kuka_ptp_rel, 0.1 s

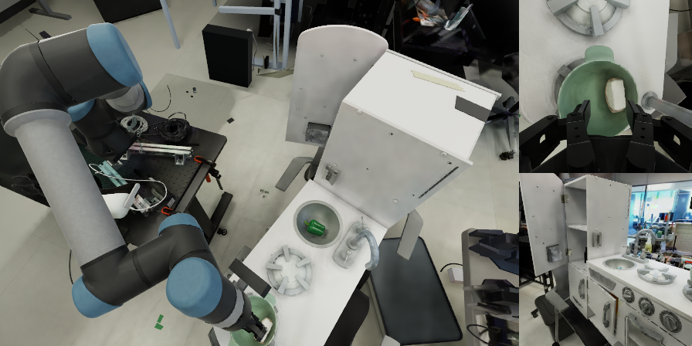R joints -215 -47 72 -131 -80 -109, 760 -324 121, 32 -2 -95, 92 -25 32, 43. Camera 782 -325 802, -21 47 -86, 91 41 0

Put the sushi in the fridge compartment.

PTP_REL {A1 0.01, A2 -0.01, A3 0.08, A4 -0.21, A5 0.00, A6 0.17}
GRIP(44.4)
